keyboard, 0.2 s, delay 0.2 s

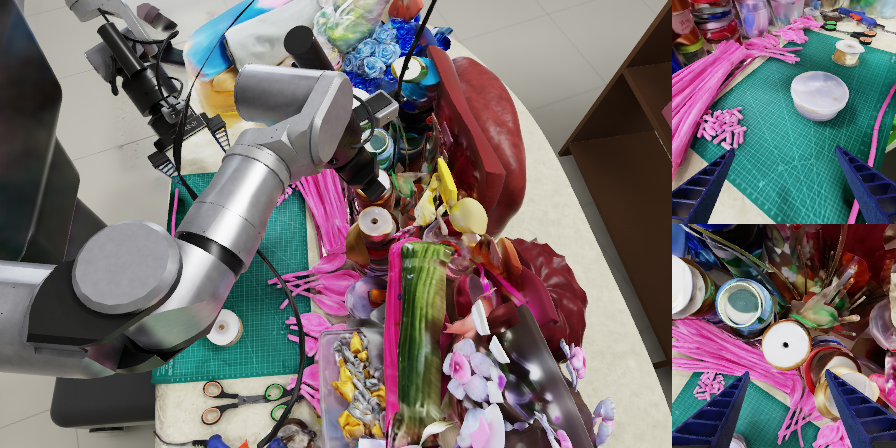R 31 667 412, 33 91 27, 63 0 -77, 78. L -274 806 510, 55 49 -68, -77 -1 -63, 102. Camera 886, -2 90 44, 100 2 0

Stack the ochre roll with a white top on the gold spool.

R> d5 f15 w5 x1
